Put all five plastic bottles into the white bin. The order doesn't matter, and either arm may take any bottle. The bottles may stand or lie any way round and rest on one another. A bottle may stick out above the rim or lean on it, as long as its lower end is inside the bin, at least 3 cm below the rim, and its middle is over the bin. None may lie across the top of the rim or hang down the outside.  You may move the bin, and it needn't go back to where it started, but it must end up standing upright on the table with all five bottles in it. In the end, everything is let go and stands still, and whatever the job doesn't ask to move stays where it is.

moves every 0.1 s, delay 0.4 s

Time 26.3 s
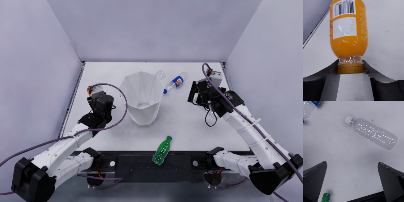C559 R566657347522570567595499470094 L431661352458534584590508543038

L528452484490518499490
L534455484489519498490
L539459483489520498490
L543470483488520497490
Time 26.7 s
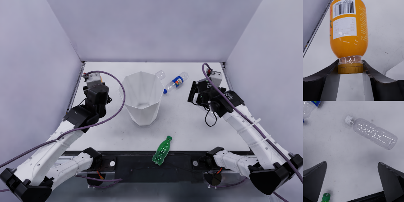C559 R566657347522570567595499470094 L438642350470536588595505530038

L544480483487519497490
L543493484485516498490
L544499486485515497490
L545509488483514497490
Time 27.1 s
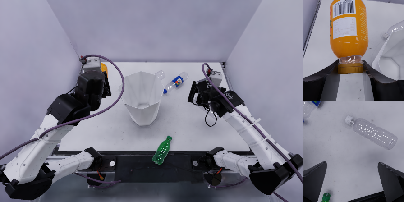C559 R566657347522570567595499470094 L448622348487540591599502513038

L545516489482514497490
L543523491480512497490
L542529493479512497490
L538535496478510497490
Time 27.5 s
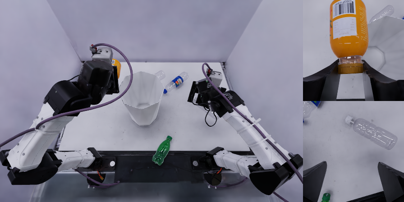C559 R566657347522570567595499470094 L461615345504548588600500496038

L536538497478509497490
L532540498478507498490
L528540500479505498490
L522541502480503498490
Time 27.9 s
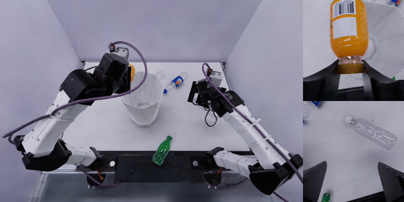C559 R566657347522570567595499470094 L474620345513562578599498484038

L518541503481501499490
L514541503483500500490
L512544503484500501490
L509546502486499501490
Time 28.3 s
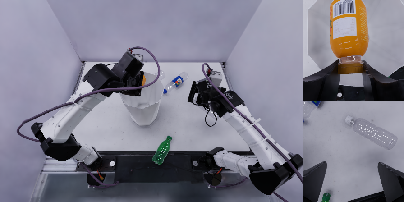C559 R566657347522570567595499470094 L484633347517577561597496477038

L507549503487497502490
L507548504491496501490
L507547506494496501490
L505547505496495501490
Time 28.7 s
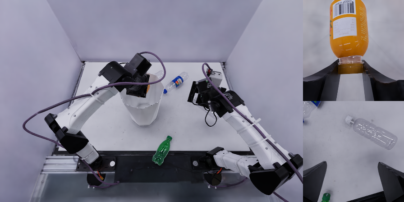C559 R566657347522570567595499470094 L487642348516584551597496477038

L505546506498495501490
L503546506500494501490
L502547505501494502490
L502534504501495501490
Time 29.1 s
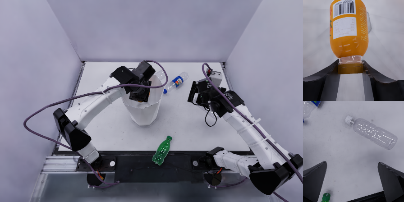C559 R566657347522570567595499470094 L488656349511589544598499478038

L501530504502495501490
L502527503502496501490
L499531500501496502490
L499525499500496502490
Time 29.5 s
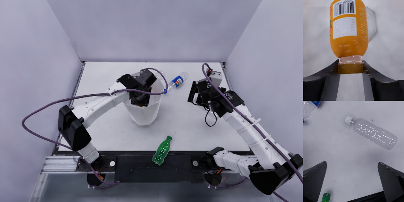C559 R566657347522570567595499470094 L487668349506590543598502482038

L499522500500496502490
L499520500499496502490
L498522498499497503490
L497522497498497503490
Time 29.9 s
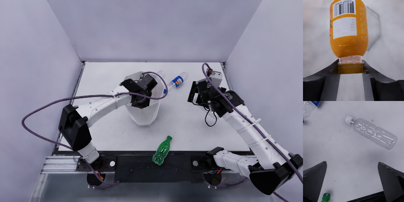C559 R566657347522570567595499470094 L487674350503589545599504484038

L496522496498497503490
L496521497498497503490
L496521497498497503490
L496519497498497503490
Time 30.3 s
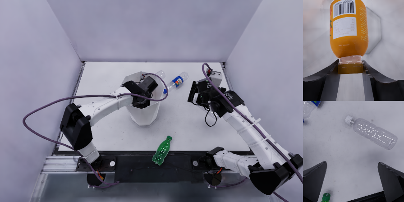C559 R566657347522570567595499470094 L487678351501589545599506486038

L497516496498497502490
L497513496498498502490
L497511496498498502490
L497511495498498502490
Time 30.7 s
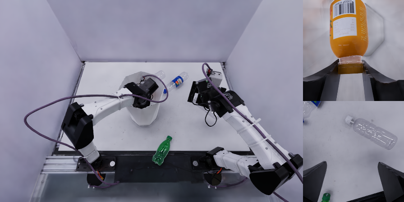C559 R566657347522570567595499470094 L487681351499589545599507487038

L497511495498498502490
L497510495
L498507497
L499503499
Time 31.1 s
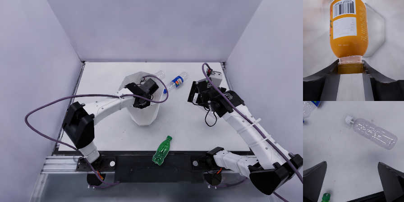C559 R566657347522571567595499470094 L487682351498589545599508488038

hold
hold
hold
hold
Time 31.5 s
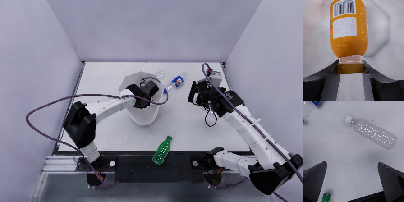C559 R566657347522571567595499470094 L486684350496590543599509489038

R493508494496500503500 L500499500500501500520
R487515487492501506500 L500498500500501500520
R479524479487501510500 L500497500500500500519
R474531474483502513500 L500496500
R473533471481502513500 L500481498499501499500
R474533470480503513500 L501467497498501499500
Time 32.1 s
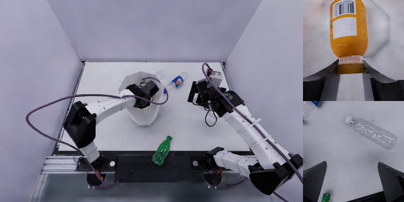C559 R566657347522571567595499470094 L486684350496590543599509489046

R479528474483503511500 L502461496
R480525475484504510493 L502452499500501497500
R481523475485504509493 L499452497500501498500
R480524475485503509495 L496448497501501499500
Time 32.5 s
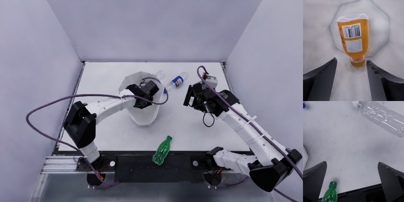C559 R559663342515580558595505469094 L486684350496590543599510489057

R485520479488503507500 L496457497
R486519479487503507490 L494458499504501499500
R484518478487503507490 L491457501506501500500
R482521476485503507492 L490448505509501500500
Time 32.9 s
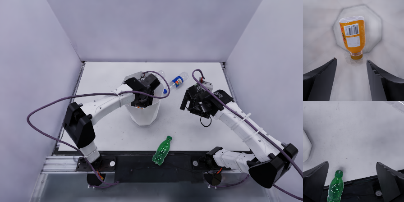C559 R553669336508588547594509467087 L488672351498589545599508490057

R486519478487502505500 L492452505509501499500
R486518478487503506490 L487451503509501499500
R485518477486503507490 L482452500509501500500
R482520474485504507493 L479443501510501499500
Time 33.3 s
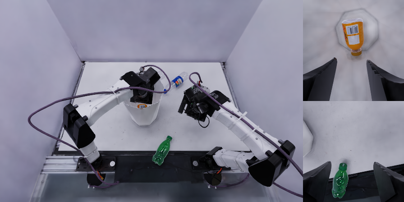C559 R549673332503592539593513464078 L488662353499588548599507490057

R485517479487503505500 L482450500509501498500
R484516478487503506500 L476450499510500498500
R483516478486503507500 L468453499509499499500
R481519475485504507500 L463450501510498499500
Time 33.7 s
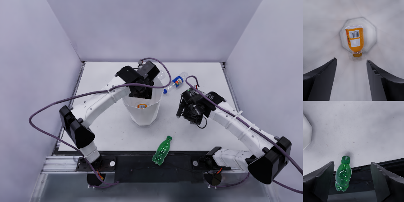C559 R545677327498595530591514462068 L487652355500584555599507490057

R484515480487503506500 L469456501509499499500
R480517478486504507500 L464460500509498499500
R476518475484504509500 L459464500508498500500
R479516478486504508500 L464471501506498500500
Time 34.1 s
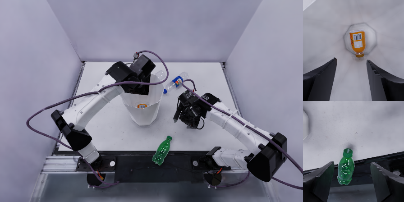C559 R541680322494598520590514459068 L484642355501579561599506491057

R476518475484504509500 L460475501506497500500
R474517473483505510500 L459479499506498500500
R478514477486504508500 L453484500505497500500
R485509483489503506500 L450486501505497500500
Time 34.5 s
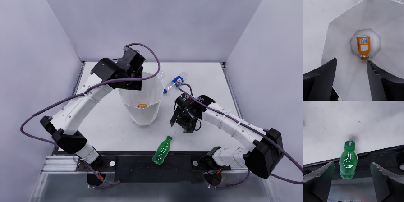C559 R536685317489599509589514456068 L475633356501574567600505494057

R491503491494503504500 L454488502506498499500
R495502494495503503500 L458491503506499498500
R497502493496502501500 L459493503506499498500
R498503493496502501500 L462492504506500498500
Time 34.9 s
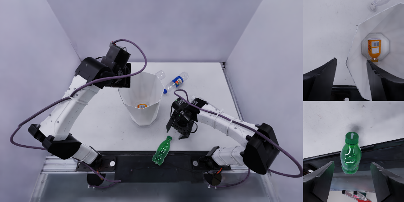C559 R530689311482598498587514452068 L462629356495572569600507500057

R499502494496501500500 L475490504506502498500
R500502495497501500500 L481490504506503498500
R500501497 L484491504506503498500
R501501498 L482492504505502498500
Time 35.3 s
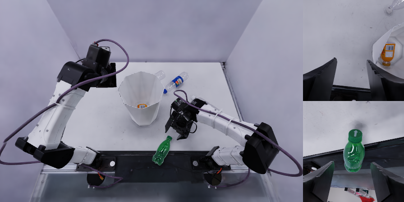C559 R529689311480598496585516451068 L447629357489570571599508507057

L483491503506501498500
L490490502506502498500
L493491502505503498500
L493490502505503498500
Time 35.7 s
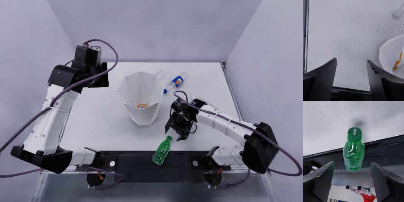C559 R528689310479598494585515449068 L439629357488569572599508510057

L491491502505502499500
L491491502505502499500
L492491501505502499500
L492490502505502498500
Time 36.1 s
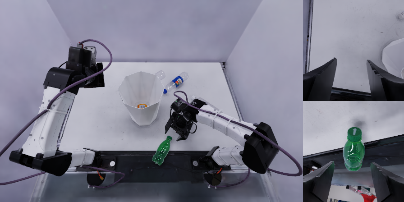C559 R528690310479598494585515449068 L435629357487567573599507511057

L495491502505502498500
L498491501505502498500
L501491501504503498500
L501490501504503498500
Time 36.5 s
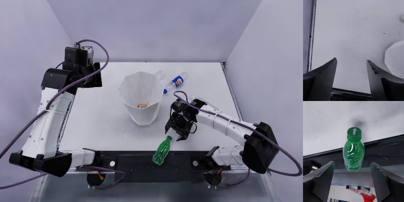C559 R528690310479598494585515449068 L432629358486567573599508512057

L501490501504503498500
L501490501504503498500
L500490501504502499500
L500491501504501499500
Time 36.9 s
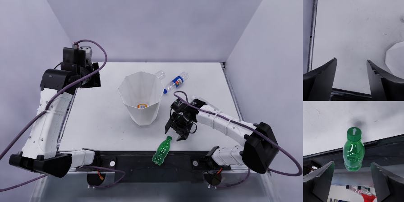C559 R528690309479598494585515449068 L431630358486567573599508513057

L500493501503501500500
L500496501
L500498501
hold
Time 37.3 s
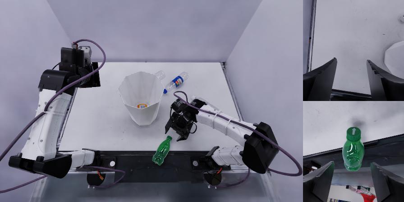C559 R529690309479598493585515449068 L431628358488566574599506511057

hold
hold
R499504501503501498500
R499509501506502497500
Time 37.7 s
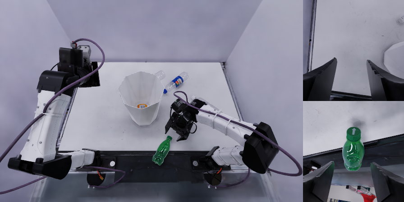C559 R529690309479598493585515449068 L431627358489564576599506510057

R498518503508503496500
R496524509510505496500
R493527515511506498500
R490530517511506499500
R489530518510506500500
R489528518509505502500
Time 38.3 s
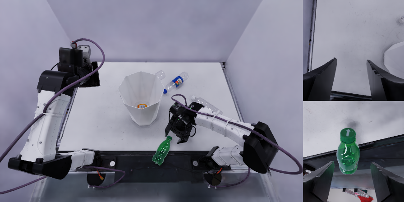C559 R530694306484599494586511451068 L431627358489564576599506510057

R488520518508504503500
R488514517507504504500
R489506516506503504460
R491502513506503503460
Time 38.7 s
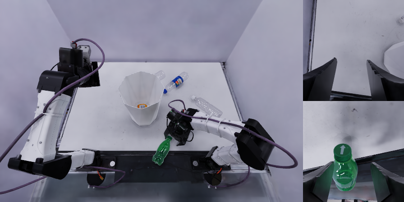C559 R530704307489599498586509450068 L431627358489564576599506510057

R493499511505503503460
R495499510504503502470
R495499509504503502472
R495499509504503502472
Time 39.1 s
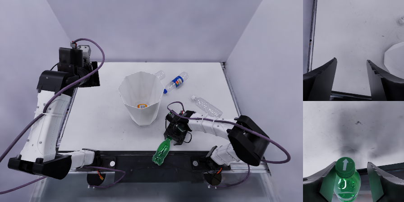C559 R528709308488599501585511449043 L431627358488564576599506510057

R496499508504503501472
R495480511506502503490
R494461513509501505490
R493438518513499508490
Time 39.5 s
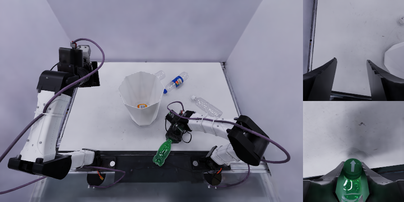C559 R527709309487599502585512449029 L431627358488564576599506510057

R490420520515498511490
R494437514510498508490
R501465503504497503490
R507490496499497498490
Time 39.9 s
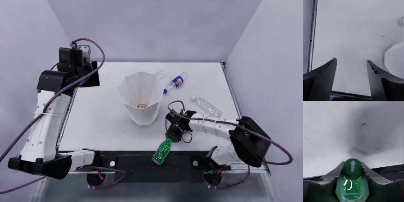C559 R527706311485599507584516448029 L431627358488564576599506510057

R508497495498497497490
R505496498499497498490
R504496499499497499490
R503495500
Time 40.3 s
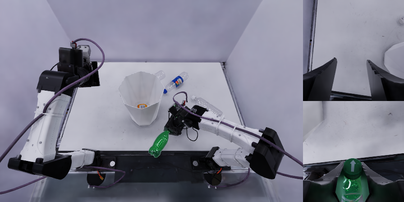C559 R522689316474595519581532451029 L431627358488564576599506510057

R500494501
R497494500
R496495500
R497497499
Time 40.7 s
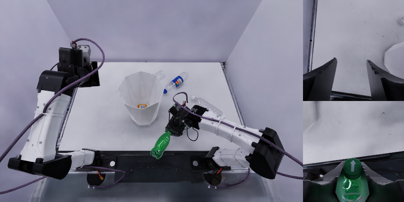C559 R525690315477596517582528451029 L431627358488564576599506510057

R498498499
R498499499
R498499500
hold
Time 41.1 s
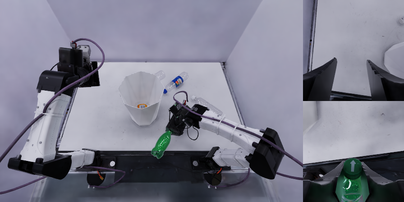C559 R525689315477596517583528452029 L431627358488564576599506510057

hold
R496480503506498504490
R493462506511495508490
R491441508516493513490
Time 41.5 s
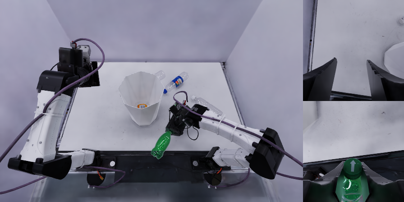C559 R524688315476596516583529452029 L431627358488564576599506510057

R491431509519491514490
R492431507520490513490
R492434506519489512490
R492438507519489511490
